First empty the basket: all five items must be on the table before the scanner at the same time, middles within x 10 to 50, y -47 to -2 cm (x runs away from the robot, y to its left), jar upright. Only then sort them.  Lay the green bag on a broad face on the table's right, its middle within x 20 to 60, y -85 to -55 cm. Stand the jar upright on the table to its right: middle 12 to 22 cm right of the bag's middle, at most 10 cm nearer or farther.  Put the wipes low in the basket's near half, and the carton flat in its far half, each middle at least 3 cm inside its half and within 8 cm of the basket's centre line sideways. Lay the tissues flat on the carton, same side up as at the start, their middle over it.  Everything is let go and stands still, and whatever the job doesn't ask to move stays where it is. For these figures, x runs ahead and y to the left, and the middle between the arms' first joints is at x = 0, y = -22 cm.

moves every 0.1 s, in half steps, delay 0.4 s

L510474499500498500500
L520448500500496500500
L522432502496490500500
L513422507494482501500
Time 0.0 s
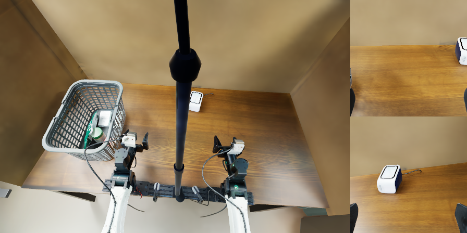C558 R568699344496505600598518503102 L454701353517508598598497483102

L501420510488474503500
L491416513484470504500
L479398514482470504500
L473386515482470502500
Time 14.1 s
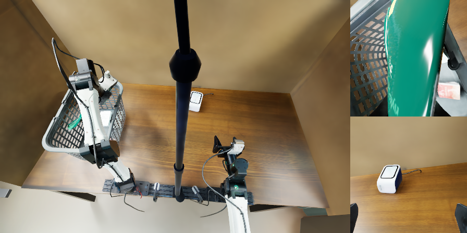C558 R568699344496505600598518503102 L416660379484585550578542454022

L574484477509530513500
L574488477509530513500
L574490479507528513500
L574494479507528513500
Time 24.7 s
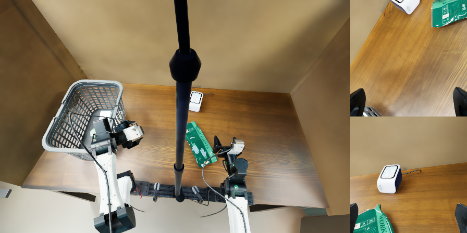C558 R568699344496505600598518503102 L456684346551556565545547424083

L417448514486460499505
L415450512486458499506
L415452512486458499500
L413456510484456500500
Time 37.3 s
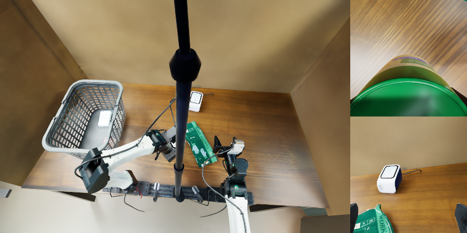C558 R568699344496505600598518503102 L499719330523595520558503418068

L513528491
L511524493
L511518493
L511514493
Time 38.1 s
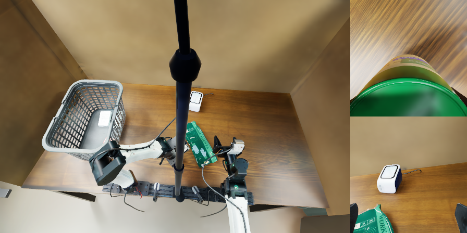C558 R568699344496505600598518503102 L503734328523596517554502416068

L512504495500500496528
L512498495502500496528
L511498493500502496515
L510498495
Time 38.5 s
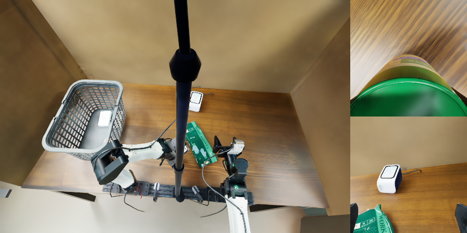C558 R568699344496505600598518503102 L503737328523596517554502416068

L510498495
L510498495
L508498495
L506498495
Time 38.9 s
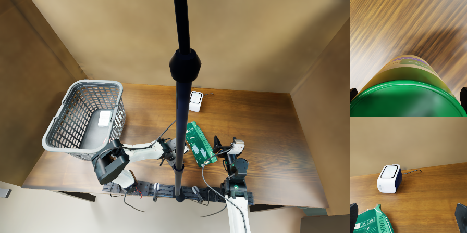C558 R568699344496505600598518503102 L503738327523596517554502416095

hold
hold
hold
hold
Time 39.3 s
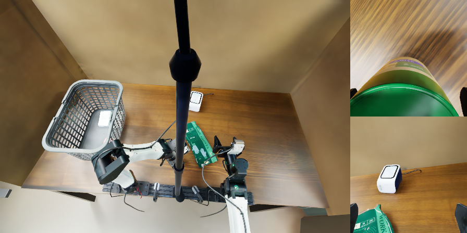C558 R568699344496505600598518503102 L504738327524596517554501416095

L511474507504498496500
L519450512505500493500
L519428514505500493500
L526410518509500489500
L524400518509500487500
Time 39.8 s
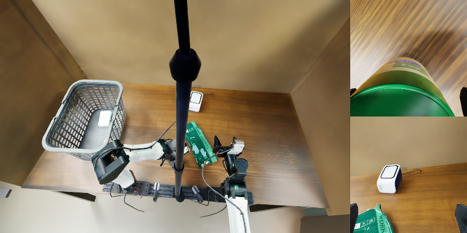C558 R568699344496505600598518503102 L505737327525596516554501416095

L515398513507498491500
L504392520507496491500
L495388527509494489500
L472388539511490489500
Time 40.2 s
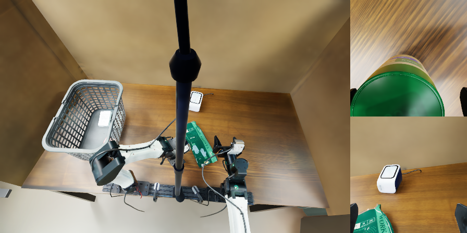C558 R568699344496505600598518503102 L505731327524596516554501416095

L451392553513486489500
L433396561515484491500
L424398564515484493500
L416400564515484493500
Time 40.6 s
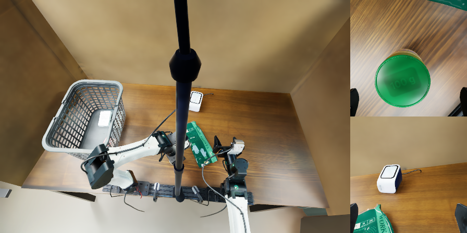C558 R568699344496505600598518503102 L503717327524596516555500416095

L412402565515484493500
L410404563518484494500
L409404561518486494500
L419414554516490496496
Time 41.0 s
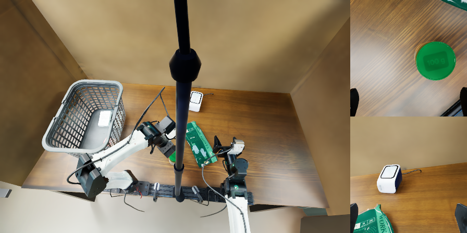C558 R568699344496505600598518503102 L491704335523595522566502425095

L428424545516492496500
L436434540512494497500
L434440540510492499500
L434442542510492499500
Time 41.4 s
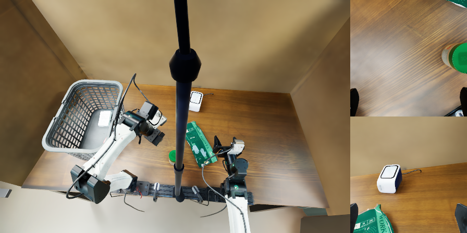C558 R568699344496505600598518503102 L475692345521593530576504435094

L434444540510492499500
L433444538510492499500
L431446539510492499500
L431446537510492499500
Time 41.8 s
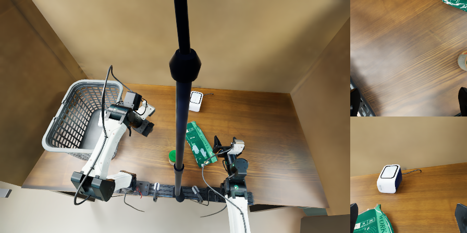C558 R568699344496505600598518503102 L464683352519591536582506443092

L429452537508490499500
L427454537508490499500
L425458537508490499500
L425462537510490499495
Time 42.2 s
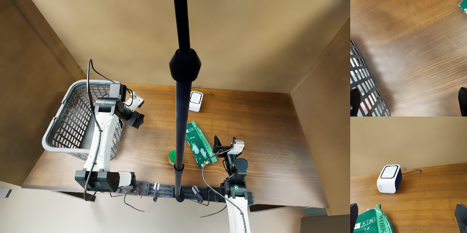C558 R568699344496505600598518503102 L452676359516590541587507451092

L423468537510490499495
L423470535508488499500
L423478535506488499500
L421482536506488497500
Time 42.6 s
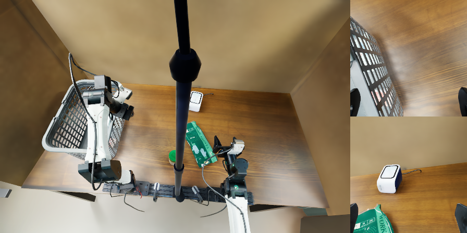C558 R568699344496505600598518503102 L440671366513589544591507460090

L421486536506488497500
L421496536506486497500
L425506535506486497500
L423512537506484499500
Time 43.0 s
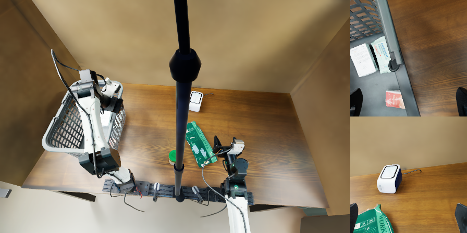C558 R568699344496505600598518503102 L427669373509588547595507469087

L427522539508484499500
L431532539508484499500
L439544532504482498500
L446566527499482494500
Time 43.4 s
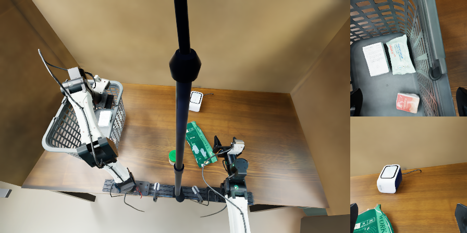C558 R568699344496505600598518503102 L415671379507587548597505478087

L448578525497480494500
L450580521497480494500
L452580519498480496500
L451582517496480496500
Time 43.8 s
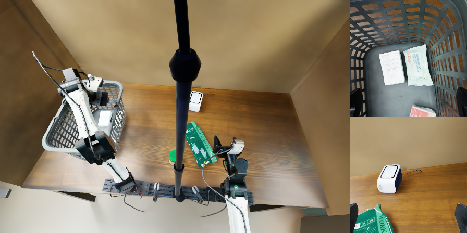C558 R568699344496505600598518503102 L405676387501584554599508486087

L453586515496480498500
L457592510496482498500
L462592502494484499500
L466584497494486497500
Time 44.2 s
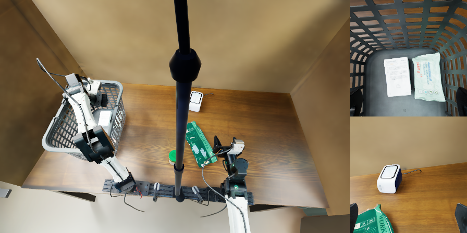C558 R568699344496505600598518503102 L399688393498583556600507493087

L469566495494488499500
L473556493494490499500
L477548490496492500500
L479544488496494500500
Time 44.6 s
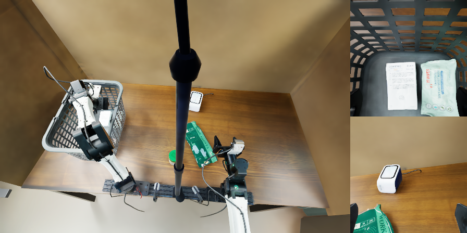C558 R568699344496505600598518503102 L394701397495582557600506499087

L479540486494494501500
L479534488494494501500
L479532490496494500500
L479532490496494500500
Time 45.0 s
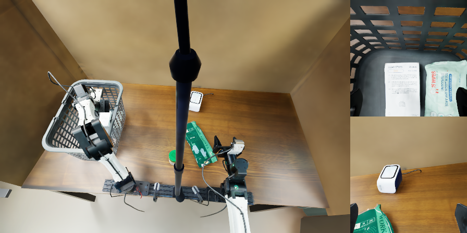C558 R568699344496505600598518503102 L393709398494582556600506502087

L481532488496494500500
L481532488496494498500
L481524488494496499500
L481518490496496500500
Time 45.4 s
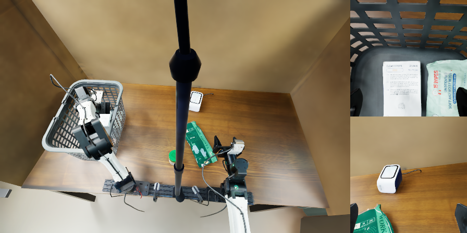C558 R568699344496505600598518503102 L393712398494583556600506502087

L481512492
L483510490
L483510490
L483510490
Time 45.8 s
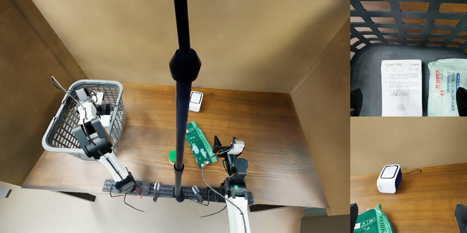C558 R568699344496505600598518503102 L393715397494583556600506502087

L485508491
L491508495
L496506498
L498504500
